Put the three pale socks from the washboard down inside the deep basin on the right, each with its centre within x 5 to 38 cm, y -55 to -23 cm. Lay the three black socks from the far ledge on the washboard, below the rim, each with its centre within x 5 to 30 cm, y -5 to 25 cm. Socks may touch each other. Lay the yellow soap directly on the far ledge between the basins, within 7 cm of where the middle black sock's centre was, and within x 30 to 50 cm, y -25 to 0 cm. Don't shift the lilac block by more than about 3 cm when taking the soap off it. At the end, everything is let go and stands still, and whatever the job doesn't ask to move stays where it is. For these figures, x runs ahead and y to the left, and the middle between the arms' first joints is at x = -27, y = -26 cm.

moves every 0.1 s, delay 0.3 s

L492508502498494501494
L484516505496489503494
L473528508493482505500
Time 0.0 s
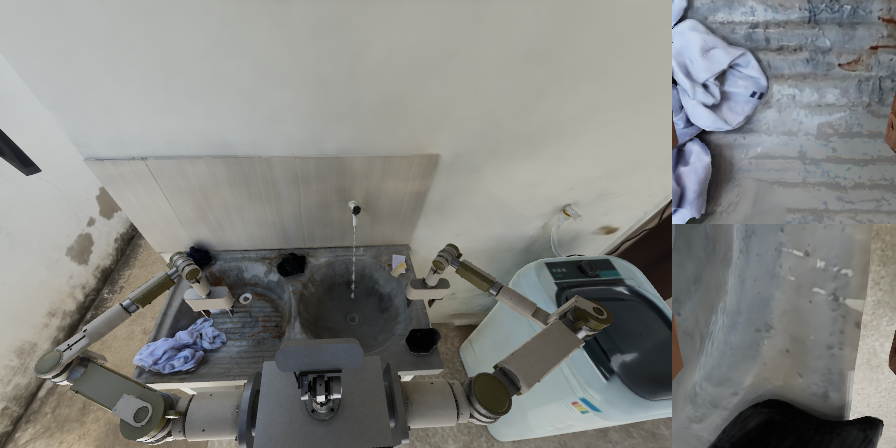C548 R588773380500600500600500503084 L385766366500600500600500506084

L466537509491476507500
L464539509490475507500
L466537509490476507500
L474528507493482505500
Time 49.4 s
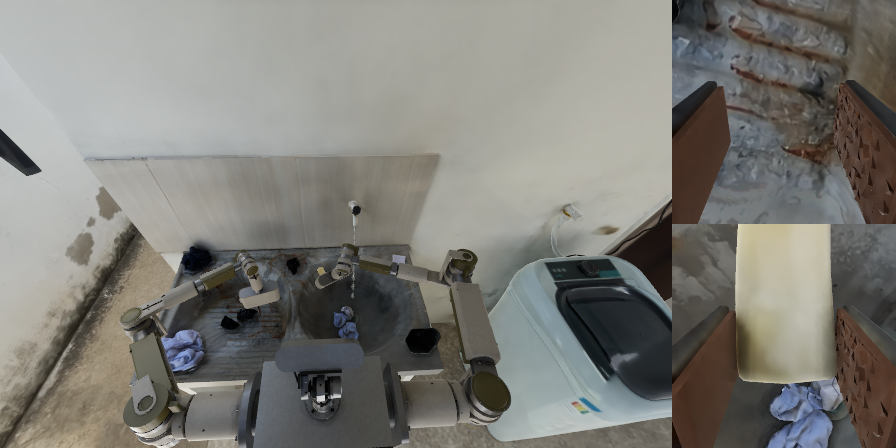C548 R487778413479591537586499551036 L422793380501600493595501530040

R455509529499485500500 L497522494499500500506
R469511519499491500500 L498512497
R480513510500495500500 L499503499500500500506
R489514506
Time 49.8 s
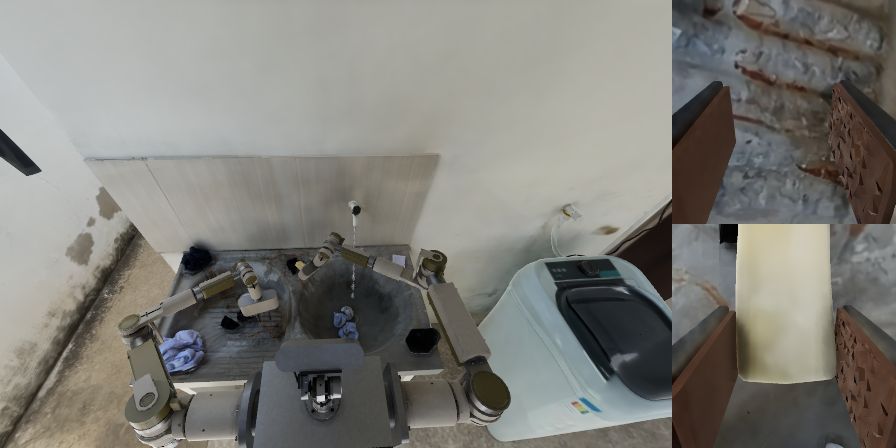C548 R465781427470591530569499572036 L421803376501600493595501530036

R493515504 L500500500500500500506
R495516503
R496516502 L500500500500500500506
R499510500
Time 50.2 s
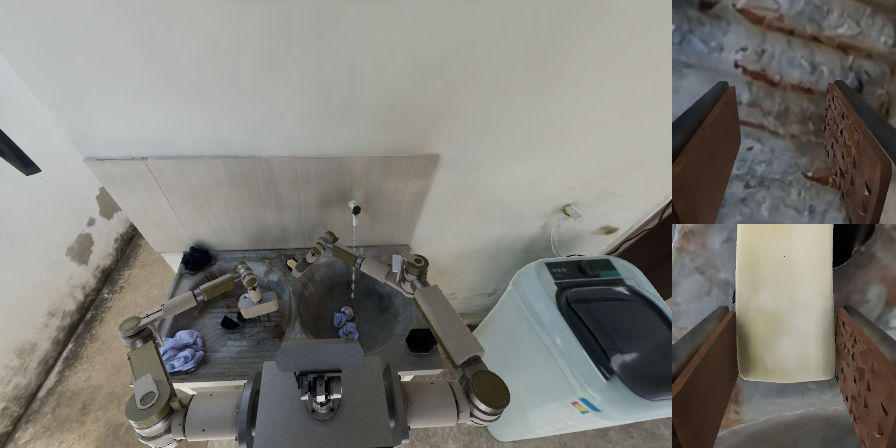C548 R457786431468590528564499577036 L420805375501600493595501530032

R500503499 L500500500500500500506
hold
L500500500500500500506
hold
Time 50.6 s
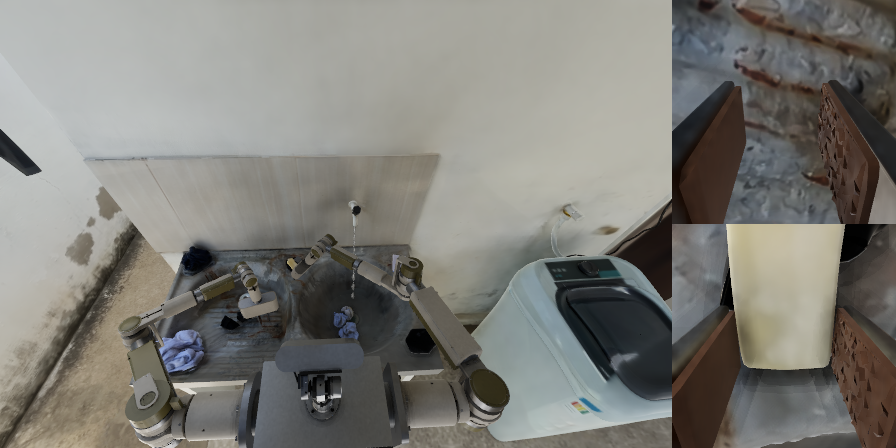C548 R455791432467590528564499577037 L420805375501600493595501530028

L500500500500500500506
hold
L500500500500500500506
hold
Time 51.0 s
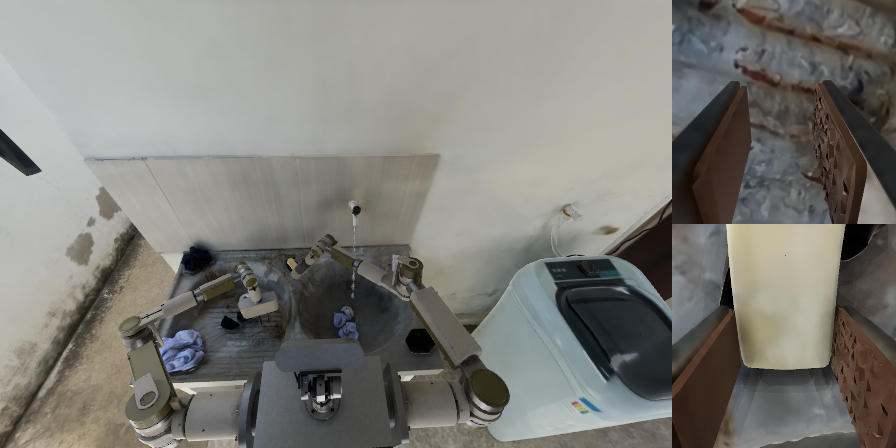C548 R456791432468590528564499577036 L420805375501600493595501530023

L500500500500500500506
hold
L500500500500500500506
hold
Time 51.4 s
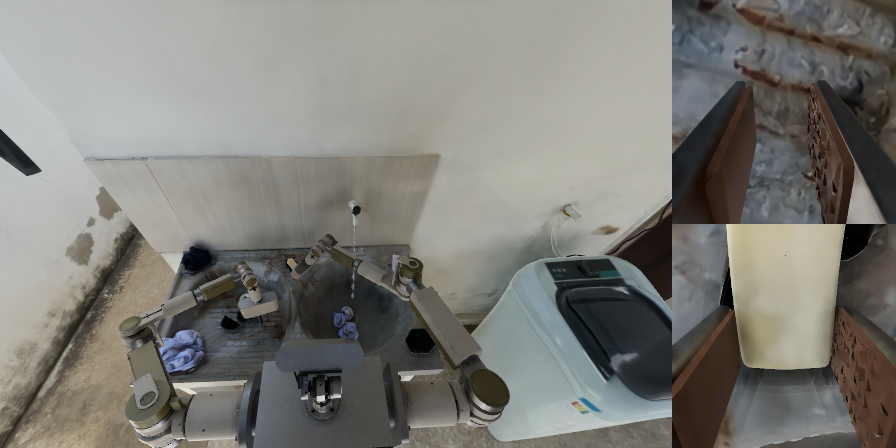C548 R456791432468590528564499577036 L420805375501600493595501530019

L500500500500500500506
hold
L500500500500500500506
hold
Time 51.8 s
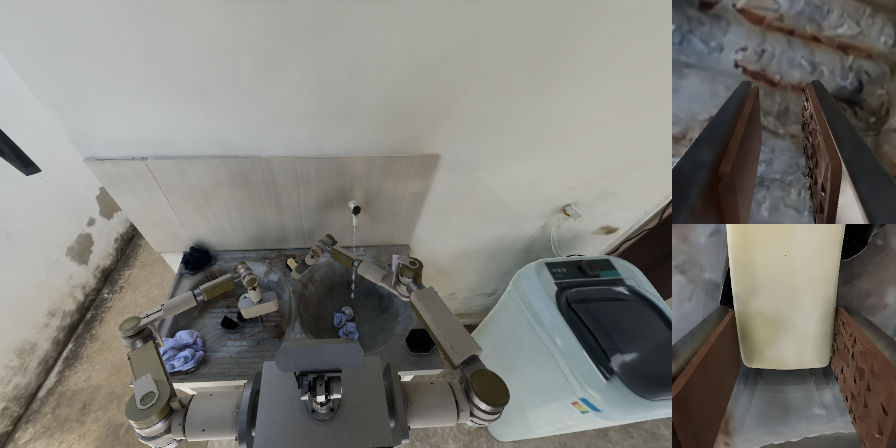C548 R456791432468590528564499577036 L420805375501600493595501530015

L500500500500500500506
hold
L500500500500500500506
hold
